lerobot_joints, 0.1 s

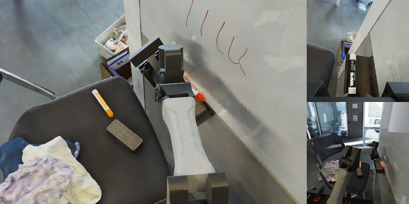R joints -30 125 108 -18 -11 -32, 526 -295 150, 78 -24 -57, -3 -94 34, 30. Camera 150 1 829, 40 -28 -87, -57 -82 0
{"j1.pos": -30.1, "j2.pos": 125.5, "j3.pos": 108.4, "j4.pos": -18.5, "j5.pos": -10.8, "j6.pos": -32.4, "grip.pos": 41}

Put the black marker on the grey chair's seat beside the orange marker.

{"j1.pos": -29.8, "j2.pos": 129.6, "j3.pos": 112.4, "j4.pos": -20.1, "j5.pos": -10.5, "j6.pos": -32.3, "grip.pos": 40}
